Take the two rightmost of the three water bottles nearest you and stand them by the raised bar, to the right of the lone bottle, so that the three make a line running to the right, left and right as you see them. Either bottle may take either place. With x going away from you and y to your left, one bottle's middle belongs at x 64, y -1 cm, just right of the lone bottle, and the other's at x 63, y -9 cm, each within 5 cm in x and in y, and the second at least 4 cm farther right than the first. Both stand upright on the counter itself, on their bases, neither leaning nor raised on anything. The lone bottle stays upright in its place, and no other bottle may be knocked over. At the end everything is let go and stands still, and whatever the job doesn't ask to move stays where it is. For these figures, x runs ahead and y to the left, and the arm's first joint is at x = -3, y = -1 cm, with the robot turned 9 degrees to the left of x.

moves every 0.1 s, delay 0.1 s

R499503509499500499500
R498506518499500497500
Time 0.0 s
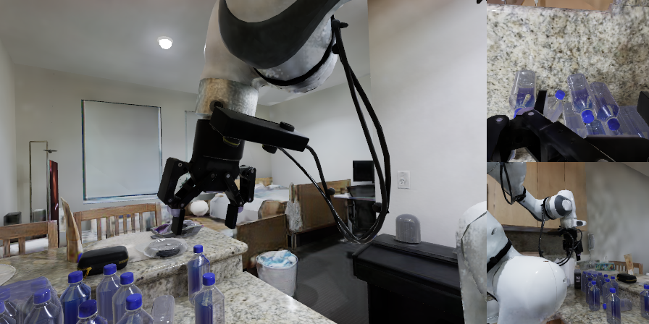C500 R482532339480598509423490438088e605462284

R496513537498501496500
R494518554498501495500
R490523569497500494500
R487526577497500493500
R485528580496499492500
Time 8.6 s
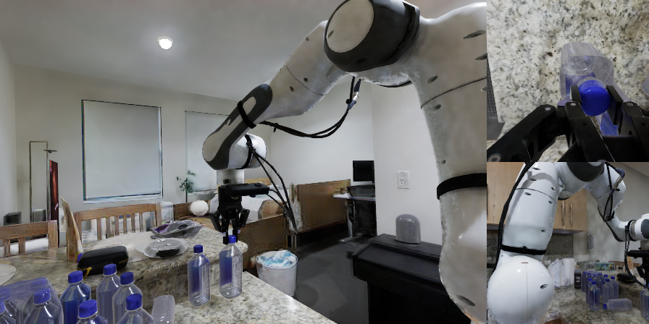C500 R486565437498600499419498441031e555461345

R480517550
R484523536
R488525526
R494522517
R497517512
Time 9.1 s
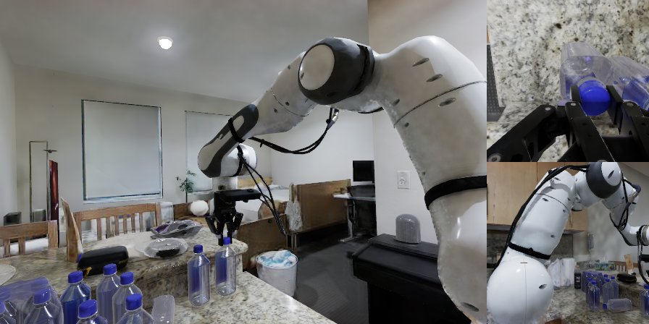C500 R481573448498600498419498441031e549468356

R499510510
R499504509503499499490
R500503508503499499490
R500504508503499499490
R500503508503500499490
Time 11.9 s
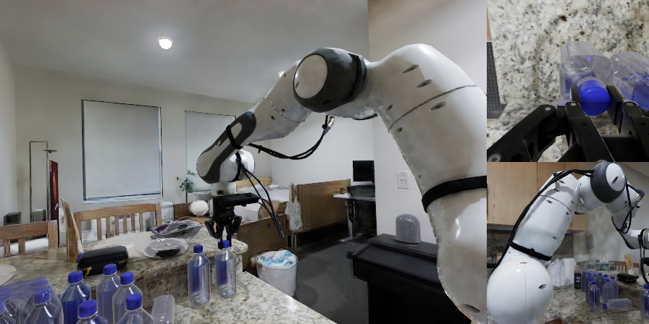C500 R480575451500600500419500441038e547471358

R501495499500500500522
R500481499500500500540
R500468499500499500532
R497453493500499500525
R497441485499499499515
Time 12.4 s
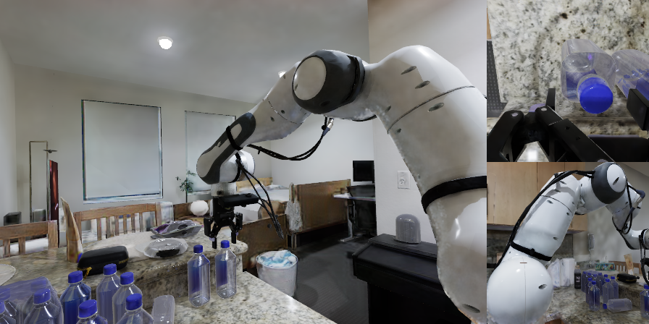C500 R480574452499600501419500441077e547471358

R491445468499500499506
R486453454
R478470434
R475483419
R474492409
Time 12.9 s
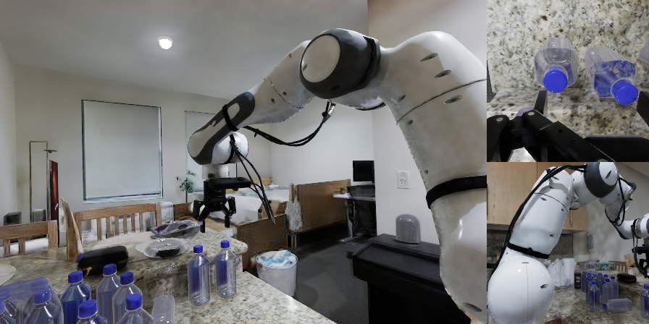C500 R470561439498600500419499441088e549465350

R475494407
R476493410
R478493412
R478493414
R478493415
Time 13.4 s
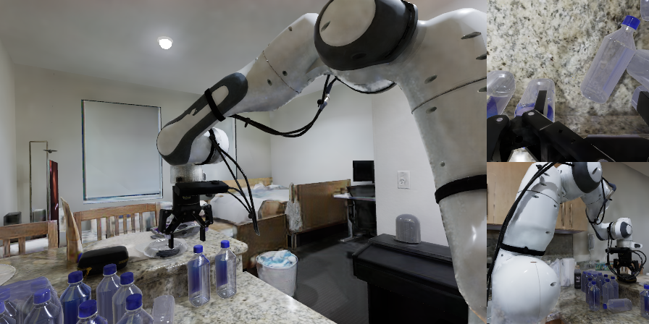C500 R455562406500600499420499441088e549460339

R479493418
R479494420
R483494430
R486494439
R492493456
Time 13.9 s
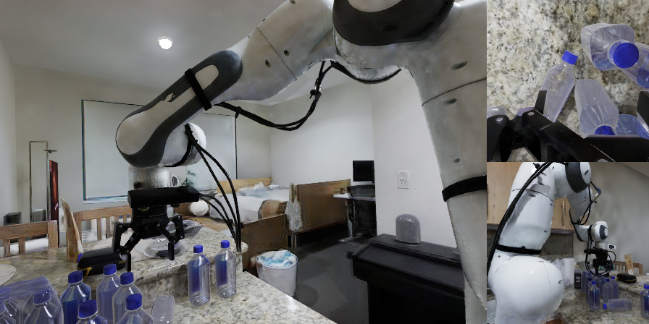C500 R443562376500600499420499440088e548458332

R497493468
R502493482
R506493491
R508493496
R509492497
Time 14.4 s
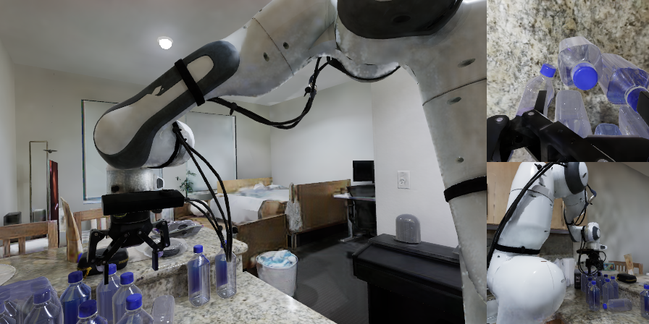C500 R440563369500600499419499441088e548458330

R509492497
R508493497
R507494498
R505497498
R502499499
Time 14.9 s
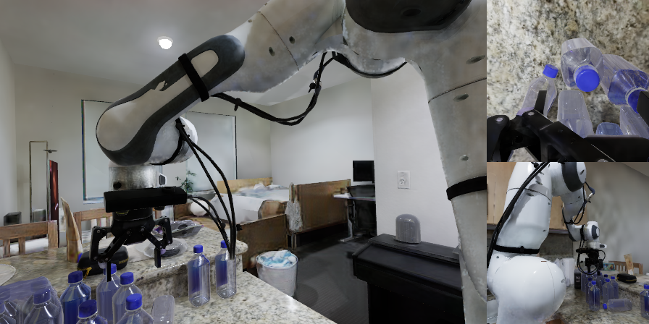C500 R442560368500600500419500441088e549457328

hold
R499502501
R498502501
R498501501
R497501500
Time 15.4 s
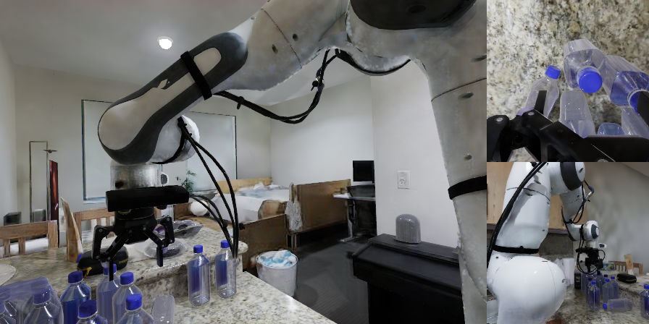C500 R443561368500600501419500441088e550457327

R497501500
R497501500
R497501500
R497501500
R497501500
R497501500
R497500500
R497500500
R498499500
R498499500
hold
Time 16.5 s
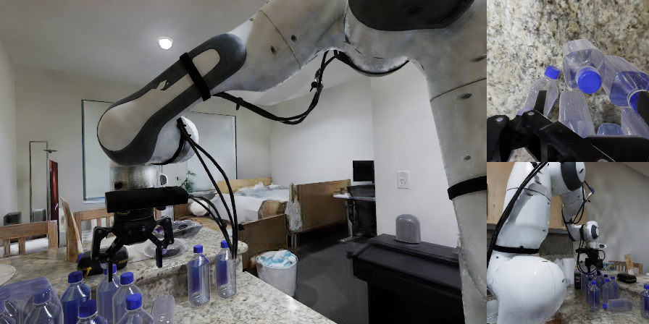C500 R442561368500600500419500441088e550457328

hold
hold
hold
hold
R500508499500499500471
R499515499500499500470
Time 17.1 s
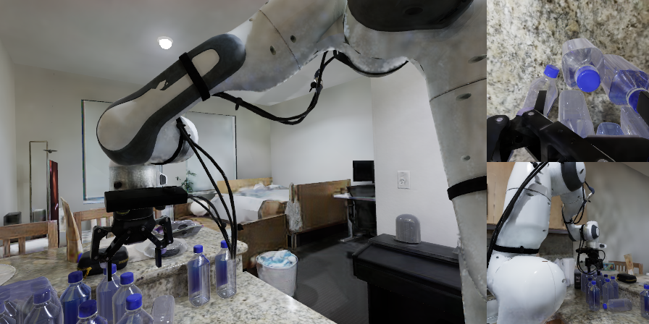C500 R442561368500600500419500441085e549457328

R499526499500499500474
R499534499500500500483
R501535500500500500493
R503532500
R504524501
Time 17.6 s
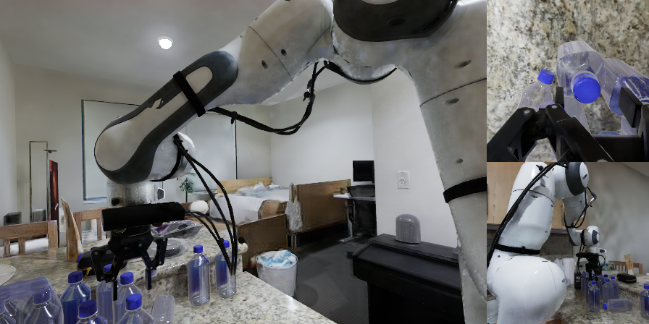C500 R440571368500600498419499441058e546459331

R505517502
R505509502503500500460
R506504502503500500460
R506502502503500500460
R506501502503500500460
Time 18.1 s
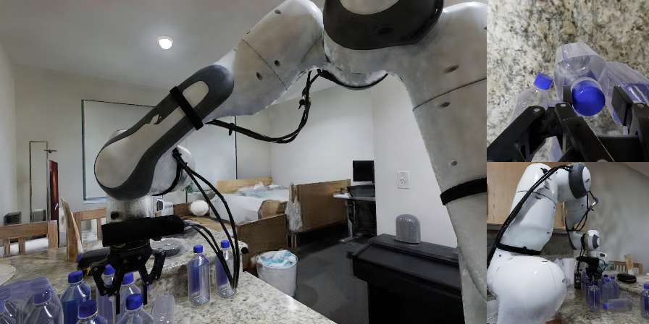C500 R440575368500600498420499440036e544460332

R506501501502501500464
R506501501502501500469
R507501501502501500469
R507501501502500500469
R506501501
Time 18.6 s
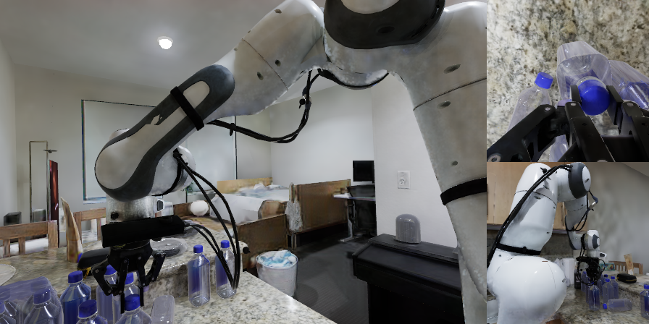C500 R440575368499600499419499441031e544460332

R506501500
R505501500
R505501501
R504496501
R504492501
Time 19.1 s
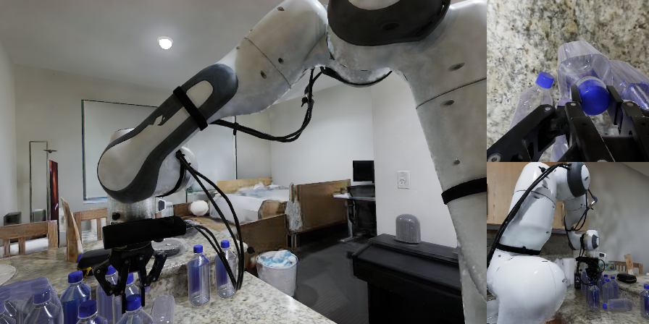C500 R441575368499600500419499441031e545459331

R503483501
R502474500
R501469500
R498465500
R495467500
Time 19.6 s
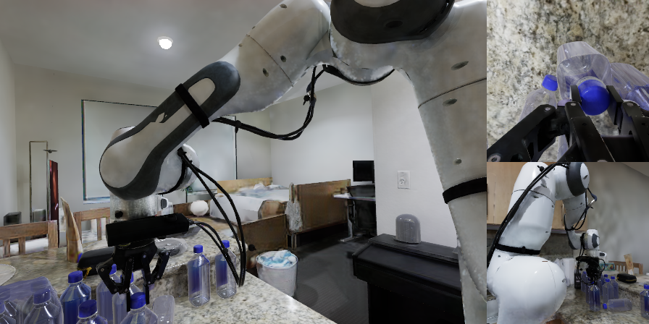C500 R443573368501600500419501441031e546459331

R493472500
R492477499
R492480499
R492481499
R491481499
